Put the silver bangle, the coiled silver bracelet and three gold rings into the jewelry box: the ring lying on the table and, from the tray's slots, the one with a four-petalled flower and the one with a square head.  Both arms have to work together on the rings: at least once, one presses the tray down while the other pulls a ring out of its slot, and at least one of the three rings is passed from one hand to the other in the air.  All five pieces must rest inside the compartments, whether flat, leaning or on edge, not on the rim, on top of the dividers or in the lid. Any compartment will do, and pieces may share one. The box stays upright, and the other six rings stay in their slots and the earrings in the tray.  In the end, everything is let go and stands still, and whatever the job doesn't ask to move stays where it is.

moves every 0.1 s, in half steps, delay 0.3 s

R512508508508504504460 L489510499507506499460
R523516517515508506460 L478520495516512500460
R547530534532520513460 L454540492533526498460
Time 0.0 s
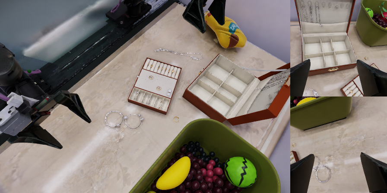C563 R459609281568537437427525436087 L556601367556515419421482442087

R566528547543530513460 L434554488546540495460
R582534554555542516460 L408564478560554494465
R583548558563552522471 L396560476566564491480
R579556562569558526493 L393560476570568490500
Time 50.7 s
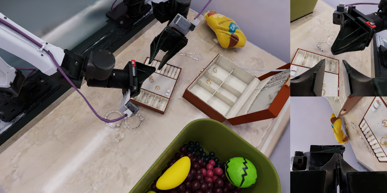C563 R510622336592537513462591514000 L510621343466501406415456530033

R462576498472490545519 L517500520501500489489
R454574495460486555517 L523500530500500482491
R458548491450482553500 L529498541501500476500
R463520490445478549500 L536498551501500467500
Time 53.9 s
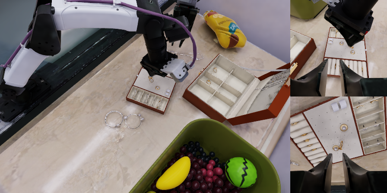C563 R511641346522596482434501425019 L529621366473518405404498527022

hold
hold
R500508500501500502500
R502516499500500503500
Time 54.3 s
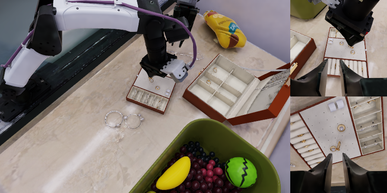C563 R510641345521596480435499424019 L529621366473518405404498527022

R503524500501502504500
R504530499500502506500
R504526499
R506514500
R507500499
R507492499
R507494499
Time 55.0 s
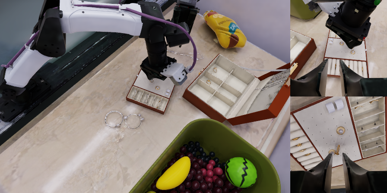C563 R510646345517596480435496424019 L529621366473518405404499527022

R507494499
R507494499
R507494499
R504496499
hold
R499504498
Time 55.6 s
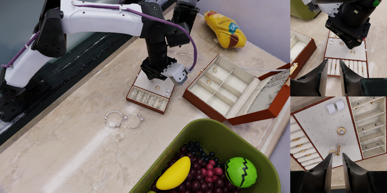C563 R511645345518596480435496424019 L529621366474518405404499527022

R499504498
R499504498
R499504498
R499504498
R499504498
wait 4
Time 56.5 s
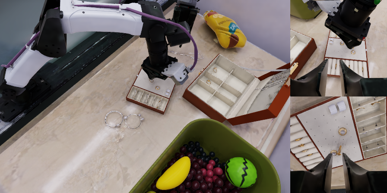C563 R511645345519596480435497424019 L529621366474518405404499526022

R494506500500500503500
R490510498500500506500
R489516499500500506500
R489522499499500508500
R489522499500500506500
R490522498499500508500
R492516499
R494512500
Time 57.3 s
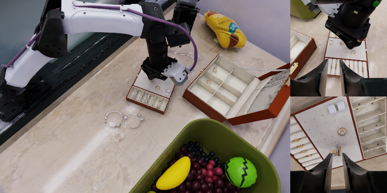C563 R510647345517596480435495424019 L529621366474518405404499526022

R496504501
hold
R500494503
R500494500
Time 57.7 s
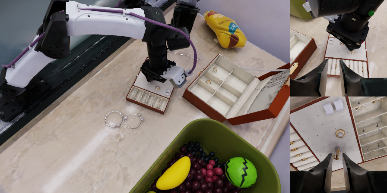C563 R509649345514597479435493424019 L529621366474518405404499526022

R500494500
R501494502
R501496502
R501494502
R501496502
R501496502
R501496502
R501496502500500497482
R501496502500500497482
R501498502500500497489
hold
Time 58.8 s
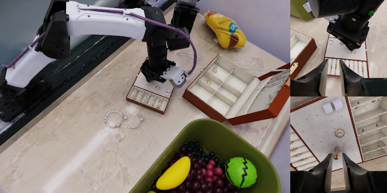C563 R509649345513597479435493424012 L529621366474518405404499526022

hold
hold
hold
hold
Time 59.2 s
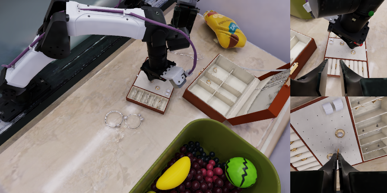C563 R509649345514597479435493424002 L529621366474518405404499526022

hold
hold
R500482500502500496499
R500466500502500493499
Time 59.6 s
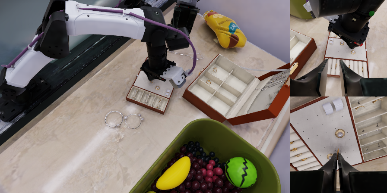C563 R509649345514597479435493424002 L529621366474518405404499526022

R500452500502500490499
R501442502502500487499
R501456502502500490499
R500474500
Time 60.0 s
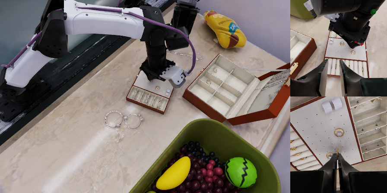C563 R509647345516597480435495424002 L529621366474518405404499526022

R500494500
hold
R498504501
hold
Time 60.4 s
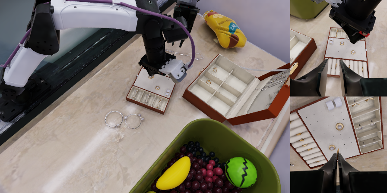C563 R509641345521596480435499424002 L529621366474518405404499526022

hold
R567456517504482468499
R633412534507464431499
R623396540507444418499
R588384538504432415499
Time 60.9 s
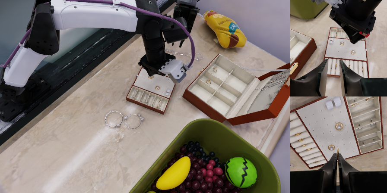C563 R510641345521596480435499424002 L529621366474518405404499526022

R533396535501424423499 L494498500502504499500
R515404537498420423499 L486496499502510499500
R515416540499416422499 L480494498504514499500
R511426541498416420499 L478488495503518497500
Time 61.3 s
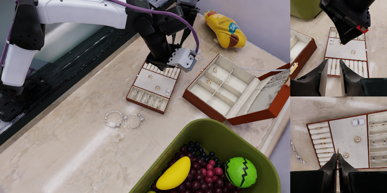C563 R518631348552585492457518411002 L529621366474518405404499526022

R510426539500416419499 L472482495502524496500
R506422535500416416499 L459484492502530496500
R503414534500416413499 L448486494503536497500
R498410538499414412499 L442488494504538499500
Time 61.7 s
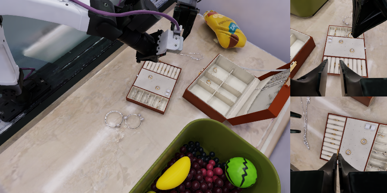C563 R512626352572567516497526403002 L529621366471521406404498529022

R490414537497414410499 L442490497506536500500
R483418538497414410499 L442492497505534503500
R476426534499414412499 L442492497504532505500
R471430527499416412499 L445492494502528506500
